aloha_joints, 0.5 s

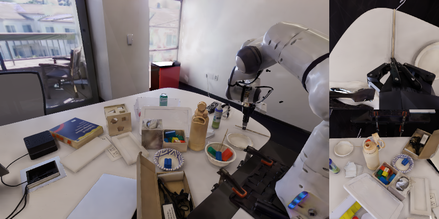R joints -23 71 -31 -86 44 143 -95, 393 -520 18, -9 -4 -99, -35 94 0, 4. Camera 36 535 641, 66 -59 -46, -66 -75 4
[-0.409, 1.242, -0.549, -1.500, 0.773, 2.488, -1.658, 0.04]

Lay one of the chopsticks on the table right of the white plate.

[-0.412, 1.233, -0.545, -1.505, 0.768, 2.486, -1.651, 0.00]
